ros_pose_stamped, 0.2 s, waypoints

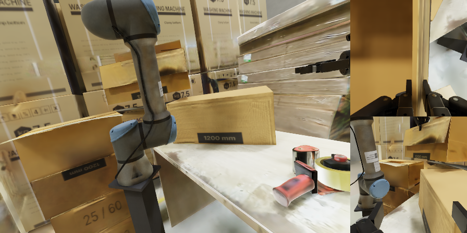R 215 -152 323, 13 99 0, 99 -13 0, 87. L 391 578 526, -1 0 -100, -94 -34 1, 15. Camera -464 44 353, 90 39 -20, 36 -91 -18
right_pose: {position: {x: 0.2147, y: -0.1519, z: 0.3232}, orientation: {x: -0.533, y: -0.466, z: -0.532, w: 0.464}}
right_gripper: {position: 0.0872}
left_pose: {position: {x: 0.3910, y: 0.5776, z: 0.5264}, orientation: {x: 0.819, y: -0.574, z: -0.002, w: 0.003}}
left_gripper: {position: 0.0146}

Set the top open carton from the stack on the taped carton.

right_pose: {position: {x: 0.2149, y: -0.1520, z: 0.3230}, orientation: {x: -0.532, y: -0.467, z: -0.532, w: 0.464}}
right_gripper: {position: 0.0870}
left_pose: {position: {x: 0.3999, y: 0.5053, z: 0.5270}, orientation: {x: 0.798, y: -0.603, z: -0.002, w: 0.003}}
left_gripper: {position: 0.0000}
